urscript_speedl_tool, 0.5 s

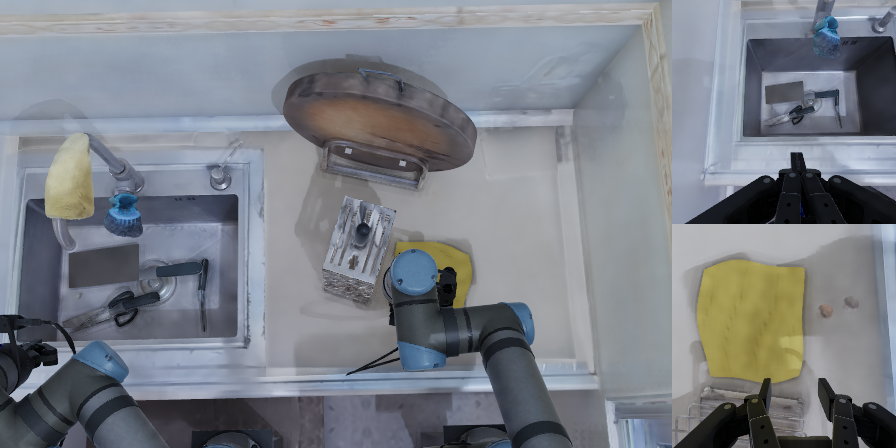R 121 1528 227, 0 100 0, -16 0 -99, 54. L -530 1367 115, -1 94 34, 100 0 2, 0. Camera 1594, 0 97 24, 100 0 0

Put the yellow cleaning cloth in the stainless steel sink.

speedl(in_tool([-0.001, -0.003, 0.064, 0.00, 0.00, 0.00]), a=5) # right
rq_move(98) # right
speedl(in_tool([0.000, 0.000, 0.000, 0.00, 0.00, 0.00]), a=5) # left
rq_move(255) # left
